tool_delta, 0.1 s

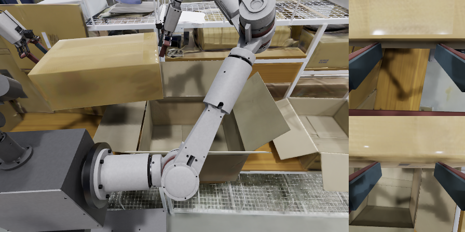R -71 344 757, -37 93 6, -11 -11 99, 74. L -554 346 706, 34 93 13, 11 10 -99, 73. Base. Head 18 45. Camera 981, -2 70 71, 100 3 0

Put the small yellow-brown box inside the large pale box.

R500500500500500500499 L500500500500500500499 B498490497
